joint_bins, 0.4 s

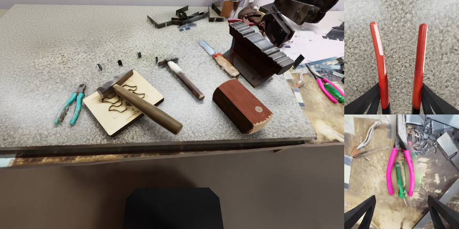R joints -70 65 82 -45 -84 31 69, 568 -600 61, 11 3 -99, 20 -98 -1, 79. L joints 81 -77 -102 63 91 -17 -57, 518 618 71, 22 0 -98, -5 -100 -1, 57. Torso joints 20. Base. Camera 215 29 431, 50 -2 -86, -1 -100 2

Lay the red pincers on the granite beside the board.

144 114 134 144 133 128 104 204 113 136 122 118 128 126 148 118 128 128 128 128
